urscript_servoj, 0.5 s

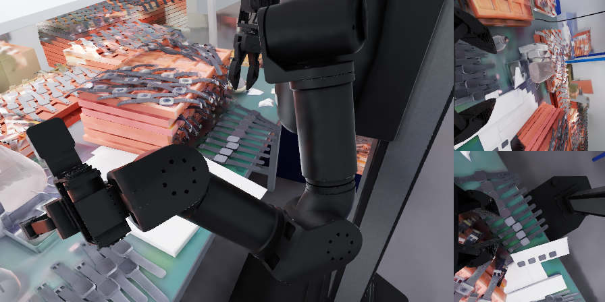R joints 21 -75 -11 -139 13 -16 76, 264 -219 208, 4 31 -95, 52 81 28, 47. L joints 12 16 45 -133 -16 55 -81, 378 434 237, 74 -34 -58, -42 -91 0, 92. Camera -62 728 683, 30 -75 -59, -93 -37 0
servoj([0.3721, -1.3004, -0.1844, -2.4215, 0.2302, -0.2778, 1.3307]) # right
rq_move(126) # right
servoj([0.2167, 0.2875, 0.7891, -2.3139, -0.2874, 0.9597, -1.4214]) # left
rq_move(0) # left

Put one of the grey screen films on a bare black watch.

servoj([-0.4914, -0.9900, 0.6895, -2.3965, 0.3940, -0.4166, 1.8156]) # right
rq_move(128) # right
